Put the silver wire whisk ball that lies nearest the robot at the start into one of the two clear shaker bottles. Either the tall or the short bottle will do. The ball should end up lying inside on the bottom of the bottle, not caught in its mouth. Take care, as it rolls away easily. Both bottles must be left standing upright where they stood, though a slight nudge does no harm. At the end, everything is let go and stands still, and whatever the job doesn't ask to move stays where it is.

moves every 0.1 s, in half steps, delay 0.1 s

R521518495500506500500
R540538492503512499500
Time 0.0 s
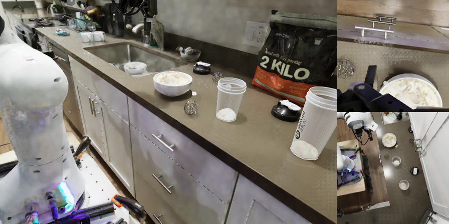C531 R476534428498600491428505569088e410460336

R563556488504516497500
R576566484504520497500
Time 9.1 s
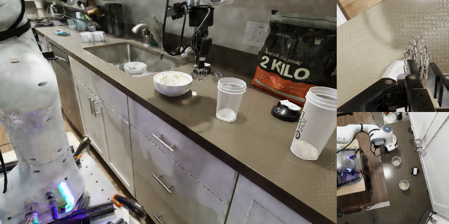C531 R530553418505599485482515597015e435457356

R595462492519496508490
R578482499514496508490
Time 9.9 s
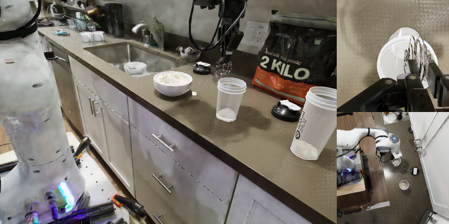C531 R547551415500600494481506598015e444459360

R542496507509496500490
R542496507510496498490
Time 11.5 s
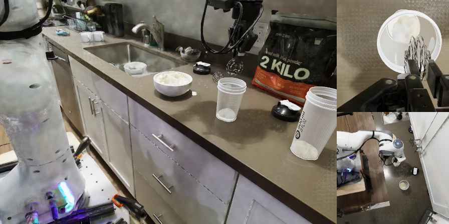C531 R555551416500600500480500598015e450460362

hold
R499526497
R499550493
R499574493
R496588491
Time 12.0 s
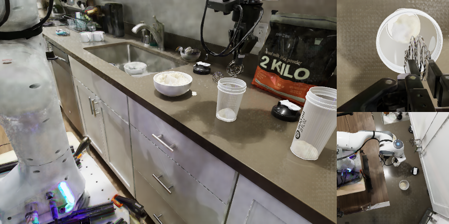C531 R556556416500600500480500598015e451461362

R494566490
R491560491
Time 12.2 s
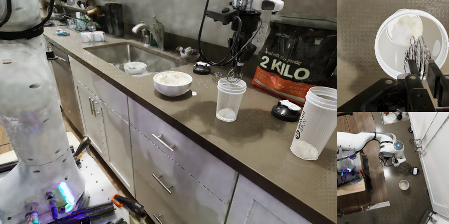C531 R556562416500600499480501598015e453462363

R491550491
R491548491
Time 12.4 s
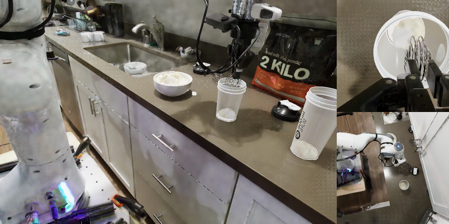C531 R556566416500600499480501598015e454462364

R491536491
R491534491
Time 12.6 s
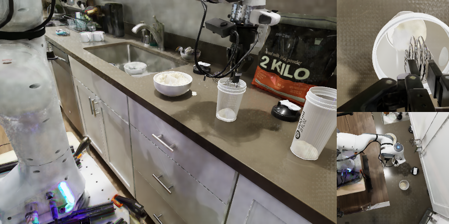C531 R556569416500600499480501598015e455462364

R491530491
R491528491
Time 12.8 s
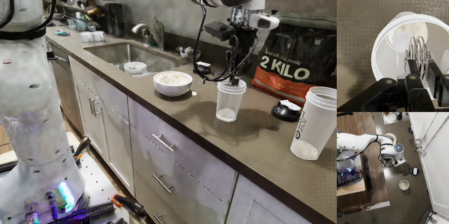C531 R556571416500600500480500598015e455463365

R491526491
R491526491
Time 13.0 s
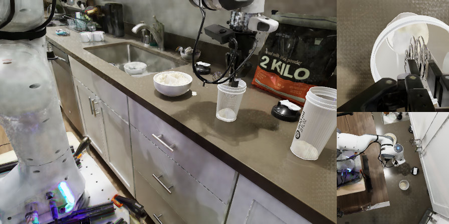C531 R556572416500600500480500598015e456463365

R491524491
R491524491
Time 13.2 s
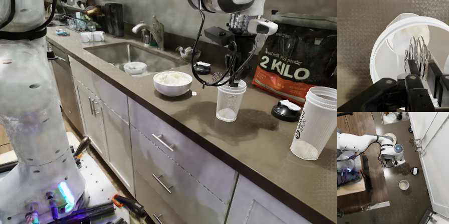C531 R556574416500600500480500598015e456463365

R491520491
R493514492
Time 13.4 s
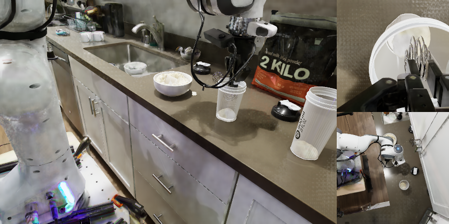C531 R556575416500600500480500598014e457463366

R493508492
R493506492
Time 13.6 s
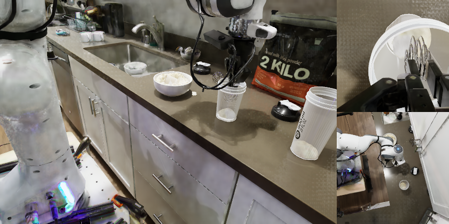C531 R556576416500600500480500598014e457464366

R491504491
R491504491
R490504493
